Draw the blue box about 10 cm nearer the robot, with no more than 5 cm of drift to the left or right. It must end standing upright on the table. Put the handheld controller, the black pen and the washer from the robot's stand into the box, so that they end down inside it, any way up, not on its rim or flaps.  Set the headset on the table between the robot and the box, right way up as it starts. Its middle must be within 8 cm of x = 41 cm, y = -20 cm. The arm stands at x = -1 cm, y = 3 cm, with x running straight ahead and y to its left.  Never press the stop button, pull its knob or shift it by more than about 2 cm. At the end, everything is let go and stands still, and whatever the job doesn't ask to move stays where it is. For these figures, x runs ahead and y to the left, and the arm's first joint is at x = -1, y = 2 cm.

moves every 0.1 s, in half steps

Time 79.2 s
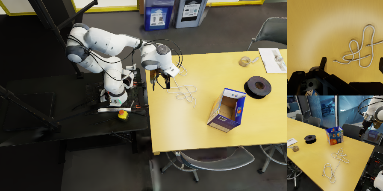C563 R542782419520598496499504600084e414685424

R515502497502508501461
R528504495504516501461
R559506490510530504463
R587506485513540503474
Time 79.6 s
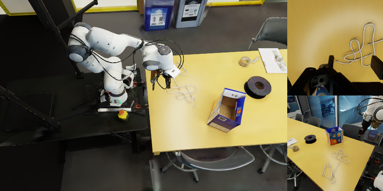C563 R544783419519598497507502600057e418684424

R621510480519554506483
R646514475522566508493
R667520472525574511500
R681524471526580512500
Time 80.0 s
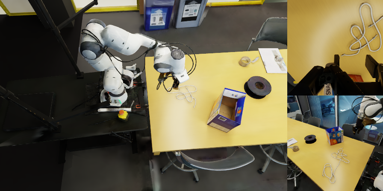C563 R558783416516599502534493594046e435679424

R688528472526582512500
R689528471526584512500
R687526474528584514500
R684522474529584515500
